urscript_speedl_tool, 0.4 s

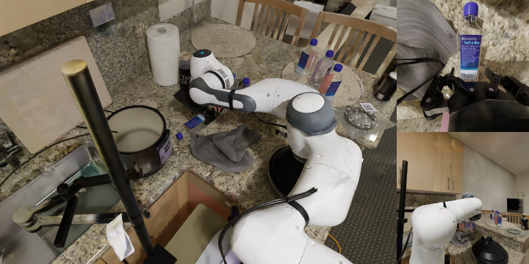R 9 848 816, -1 100 0, -68 -1 73, 88. Camera 890, 0 75 66, 100 0 0

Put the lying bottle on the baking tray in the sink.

speedl(in_tool([0.000, 0.000, 0.000, 0.01, -0.01, 0.00]), a=5)
rq_move(115)
